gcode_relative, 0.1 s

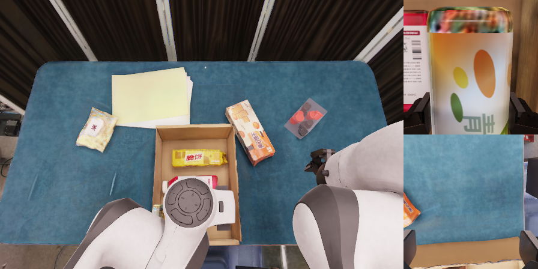R 330 -253 311, -2 -1 -100, -100 0 2, 85. L 269 13 186, -1 1 -100, -100 -9 1, 55. Camera 248 -4 876, 33 1 -94, 7 -100 1

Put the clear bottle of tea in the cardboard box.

T2 G91 G1 X0.2 Y0.2 Z-13.6 A0.0 B0.0 C0.0 S41.9
